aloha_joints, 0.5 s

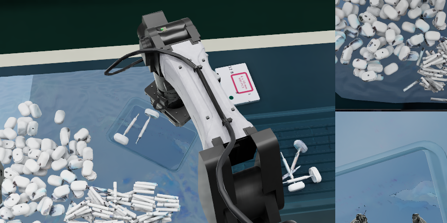R joints 15 143 135 -81 6 66, 471 -72 71, 3 -10 -99, -79 -62 3, 27. L joints 13 78 99 -85 6 11, 274 229 312, 45 0 -90, 0 -100 0, 94. Camera 55 -13 805, 51 -5 -86, -9 -100 0
[0.229, 1.354, 1.724, -1.481, 0.109, 0.199, 1.00, 0.258, 2.492, 2.348, -1.416, 0.108, 1.155, 0.29]

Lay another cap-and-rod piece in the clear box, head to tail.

[0.229, 1.354, 1.724, -1.481, 0.109, 0.199, 1.00, 0.127, 2.307, 2.121, -1.409, 0.069, 1.147, 0.29]
